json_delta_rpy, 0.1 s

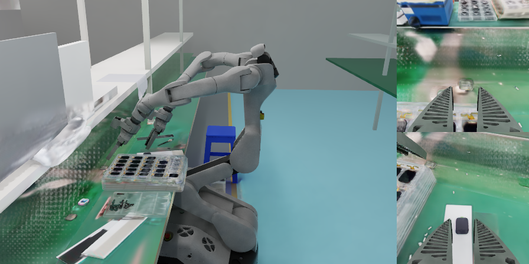R 334 -24 59, 46 20 -87, 40 -92 0, 49. L 464 195 81, 59 8 -81, 14 -99 0, 56. Base. Camera -333 1774 833, 19 -92 -34, -98 -20 0

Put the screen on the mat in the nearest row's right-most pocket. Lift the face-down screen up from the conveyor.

{"right": {"position": {"x": 0.7, "y": 0.8, "z": -3.9}, "rotation": {"roll": 0.0, "pitch": 0.1, "yaw": 0.0}, "grip": 0.42}, "left": {"position": {"x": 7.1, "y": 0.8, "z": -12.1}, "grip": 0.47}}
